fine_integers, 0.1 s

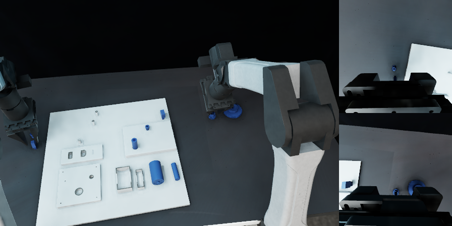R 435 -226 38, 47 2 -88, 6 -100 0, 30. L 407 327 36, 15 3 -99, 18 -98 0, 27. Camera -115 0 707, 64 -10 -76, -15 -99 0
43482,-22590,3759,-30348,-870,-7648,3033,40677,32702,3634,-31008,-2875,-2419,2659

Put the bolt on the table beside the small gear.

43993,-19934,8824,-30093,-1284,-8199,2998,40523,30898,9321,-30940,-3375,-2575,2654
